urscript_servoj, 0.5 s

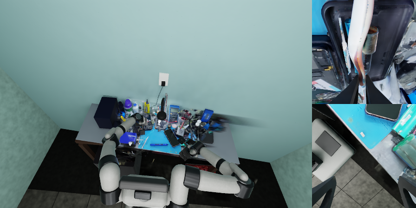R joints -45 88 -63 -132 55 48 -9, 318 -256 119, 18 18 -97, 70 -72 0, 84. L joints -52 15 -55 -57 -71 -37 -63, 569 129 54, 26 25 -93, -26 95 18, 9. Camera -100 -36 1203, 63 2 -78, 7 -100 3
servoj([-0.7831, 1.5321, -1.1079, -2.2955, 0.9604, 0.8380, -0.1591]) # right
rq_move(17) # right
servoj([-0.9159, 0.2696, -0.9638, -1.0005, -1.2383, -0.6422, -1.0913]) # left
rq_move(229) # left

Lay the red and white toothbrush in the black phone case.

servoj([-0.8787, 0.2236, -0.9453, -0.9378, -1.3125, -0.6284, -1.0436]) # left
rq_move(255) # left
